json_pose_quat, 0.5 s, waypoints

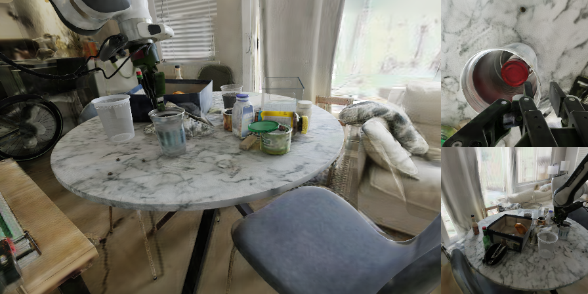R 453 -145 127, -6 -23 -97, 27 93 -24, 26. Camera 84 -662 289, 70 57 -44, 61 -79 -5
{"arm": {"position": [0.453, -0.145, 0.127], "rotation": [0.011, -0.138, -0.983, 0.119], "gripper": 0.026}}

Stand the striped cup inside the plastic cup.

{"arm": {"position": [0.455, -0.149, 0.118], "rotation": [0.016, -0.136, -0.983, 0.121], "gripper": 0.024}}
